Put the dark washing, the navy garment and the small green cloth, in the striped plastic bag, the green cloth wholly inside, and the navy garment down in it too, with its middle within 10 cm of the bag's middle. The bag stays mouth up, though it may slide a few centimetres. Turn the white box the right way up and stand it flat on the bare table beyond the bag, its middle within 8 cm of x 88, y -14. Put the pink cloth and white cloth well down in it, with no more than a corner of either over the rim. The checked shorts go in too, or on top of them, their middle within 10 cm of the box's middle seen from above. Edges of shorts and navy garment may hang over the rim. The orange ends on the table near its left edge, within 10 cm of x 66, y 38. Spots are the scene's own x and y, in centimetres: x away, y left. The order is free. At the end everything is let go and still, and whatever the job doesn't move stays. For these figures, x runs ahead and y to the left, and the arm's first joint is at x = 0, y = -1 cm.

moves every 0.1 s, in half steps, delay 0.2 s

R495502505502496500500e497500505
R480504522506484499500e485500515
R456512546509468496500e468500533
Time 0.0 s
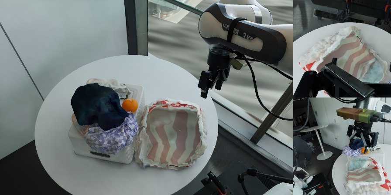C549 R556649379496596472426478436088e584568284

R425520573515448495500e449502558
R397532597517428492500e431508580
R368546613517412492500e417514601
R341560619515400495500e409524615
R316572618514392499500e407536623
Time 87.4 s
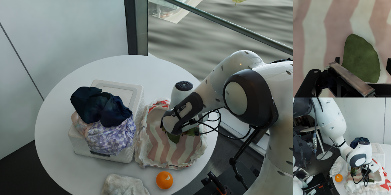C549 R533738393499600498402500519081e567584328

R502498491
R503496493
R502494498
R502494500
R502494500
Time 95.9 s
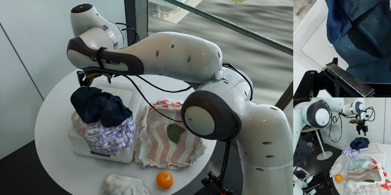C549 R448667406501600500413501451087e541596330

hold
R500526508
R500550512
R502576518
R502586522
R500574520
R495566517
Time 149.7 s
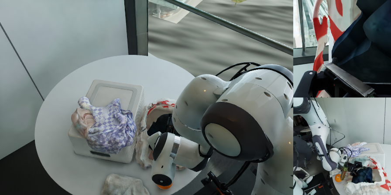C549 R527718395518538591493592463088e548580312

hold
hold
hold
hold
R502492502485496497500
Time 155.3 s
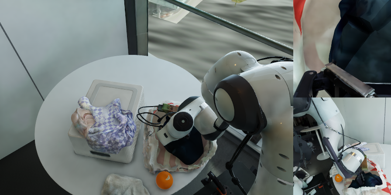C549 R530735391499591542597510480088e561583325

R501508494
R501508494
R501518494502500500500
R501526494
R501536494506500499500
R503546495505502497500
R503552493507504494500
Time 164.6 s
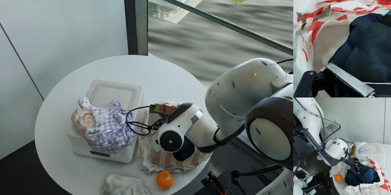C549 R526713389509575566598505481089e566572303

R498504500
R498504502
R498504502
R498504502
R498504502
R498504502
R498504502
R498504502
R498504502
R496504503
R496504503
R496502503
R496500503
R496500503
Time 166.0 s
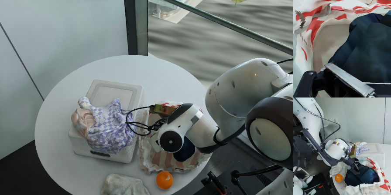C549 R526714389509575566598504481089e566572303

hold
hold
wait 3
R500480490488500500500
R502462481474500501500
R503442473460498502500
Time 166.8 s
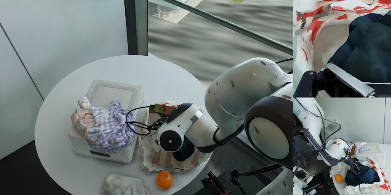C549 R526714389509575565598504481089e566572303

R507420474456496505500
R512408471455496507500
R517402462453494508500e556476386
R517390464451494508500e559480390
R514380467447492509500e561486402
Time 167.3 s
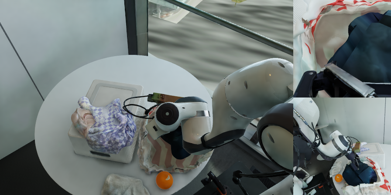C549 R524707387510588546597500478089e570570297

R511368473449492511500e559490418
R501360484451492512500e551494438
R495360497460492512500
R495370507465494509500
R498390511469496506500
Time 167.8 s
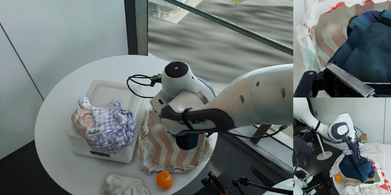C549 R526685385505599516598499478089e577568285

R499404515469496506500
R499436513479516506500
R498466511487536505500
R500490508492570502500
R501502504496600499500
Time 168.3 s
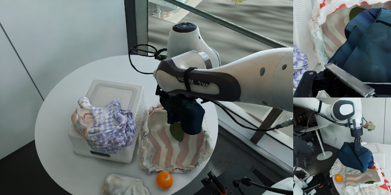C549 R526669386501600502597500476089e579567284

R503502504496618499500
R503498504498628498500
R503496504498630500500
R505494503500632498500
R505494503500634498500
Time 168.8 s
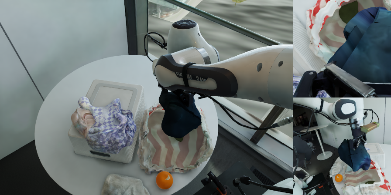C549 R525669386501600500558500419089e578568285

R505494503500634500500
R505494503500634500500
R505494503500634500500
R505494503500634500500
R505496503500634500500
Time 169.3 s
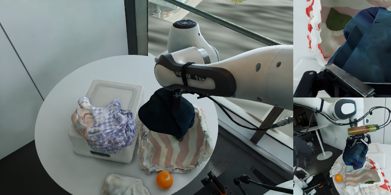C549 R525669386501600500479500402089e577568284

R505496503500634500500
R505494503500634500500
R505494503502634500500
R507494503502634500500
R507494503502614500500
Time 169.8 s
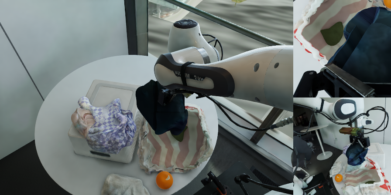C549 R525669386501600499414500450089e576568284

R506494501502596500500
R516496507516562499500
R523496514532536497500
R536498517543518493500
R548500513551510489500
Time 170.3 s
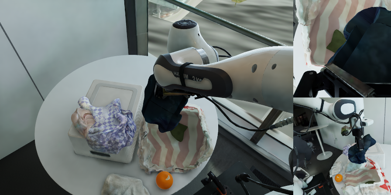C549 R525669388501600501400501499089e575568283

R553498508553506489500
R552496506555504489500
R554496505555502489500
R553496508555502489500
R550496506553502489500
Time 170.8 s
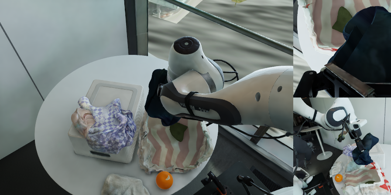C549 R529670393506594532400505505089e576568273

R546496505547502490500
R541494502541502491500
R539494502537502492500
R538492504535502491500
R536492505535502491500
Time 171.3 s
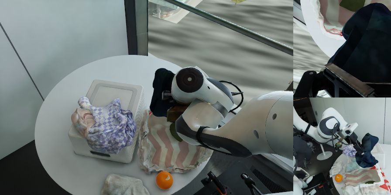C549 R534671395510583555401508507089e573569264

R531492504529502492500
R527492501519502494500
R522490498513502495500
R516490499510502498500e474512473
R512490500508502498500
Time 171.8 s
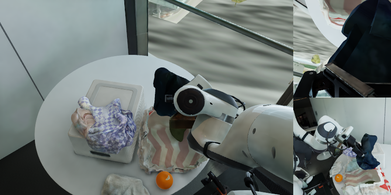C549 R537671396513574566401510508089e564571259

R512492500506502499500
R512494498
R508494498
R504496497
hold
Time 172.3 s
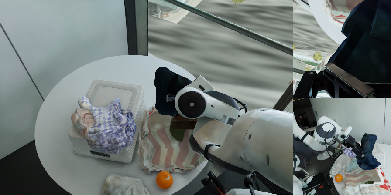C549 R539670396514572568401510510089e562572257

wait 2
R498502502
R498502502
R498502502
R498502502
R498502502
R498502502
R496502503
R496502503
R498502502
R498502502
hold
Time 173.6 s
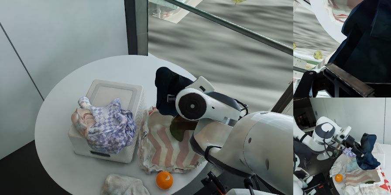C549 R539670396514571569401511510089e561573256

hold
hold
hold
hold
hold
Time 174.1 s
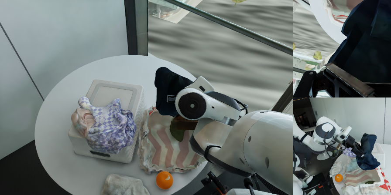C549 R539670396514571569401510510089e561573256

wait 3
R498512480
R496524462
R496538444
R496546429
R498556433
R502564442507500496500
R509574463509502496500
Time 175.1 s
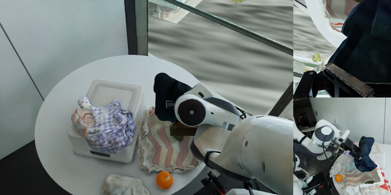C549 R538676391513573567401510509089e559574256

R519582482509502494500
R525584495509504494500
R527584501511504494500
R527584503511504492500
R527582505512506491500
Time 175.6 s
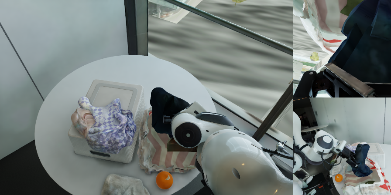C549 R535692385511572568401508507089e538584257

R530572516520506490500e337686491
R530562528526504488500e352706484
R533544542532504487500
R534530554536502486500
R531516561538502486500
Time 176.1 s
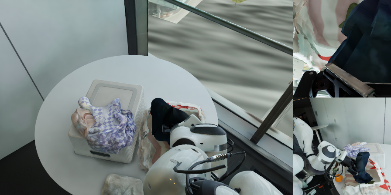C549 R536707385512570571401508509089e516601260

R529506572542500485500
R500500500500500500500
R500500500
R501492494
R501490496
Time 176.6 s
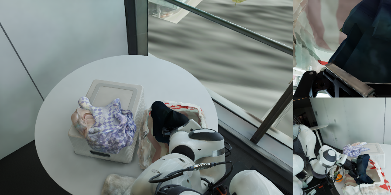C549 R537712386513568572401509509089e509611261

R501490496e507494486
R501490496
R503490495
R502490498
R502490498
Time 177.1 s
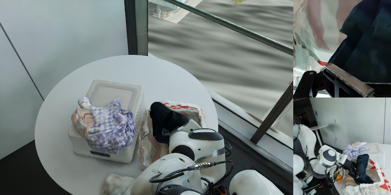C549 R537712385513569572401509509089e509610260

R503492495
R505496495
R507500494
R507502496
R506502499
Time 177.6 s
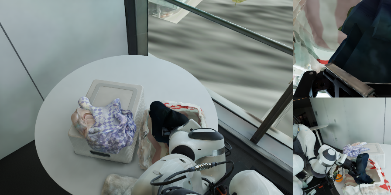C549 R536711385513568572401509509089e510610259

hold
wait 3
R502488502
R504478501496502501500
R506470501494500501500
R505468497490500502500
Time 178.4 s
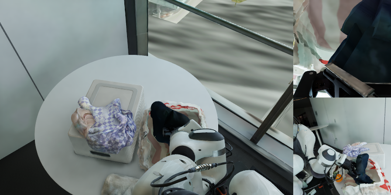C549 R537710385514568572401509510089e511609259

R503468495488500502500
R505468495488498500500
R501468494486498501500
R501468494484496501500
R497466495482496502500
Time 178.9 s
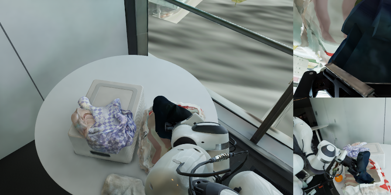C549 R540703386515570570401509512089e519598260

R493464495482494504500
R489462498480494504500
R486462501478494504500
R484460503476492505500
R481460506476492505500
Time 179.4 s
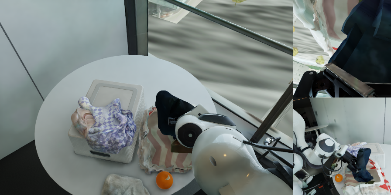C549 R542694386516574565401510513089e540581261

R481458508476492505500
R482450510478492502500
R482438512482492502500
R481428516484490503500
R484418520486490503500
